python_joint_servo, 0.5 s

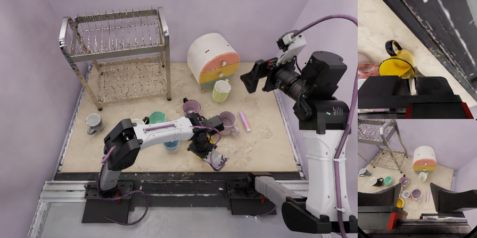R joints 0 61 88 -43 -22 -5, 301 -241 421, 89 37 -26, 39 -92 -1, 89. L joints -66 117 94 -59 19 67, 143 -83 75, -25 -26 -93, -70 71 0, 5. Camera -114 10 858, 49 -1 -87, 0 -100 1
right.servo_j([-0.002, 1.069, 1.538, -0.748, -0.384, -0.091])
right.gripper.move(0.089)
left.servo_j([-1.155, 2.037, 1.646, -1.026, 0.333, 1.176])
left.gripper.move(0.005)

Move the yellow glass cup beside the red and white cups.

left.servo_j([-1.156, 2.043, 1.653, -1.019, 0.345, 1.187])
left.gripper.move(0.000)
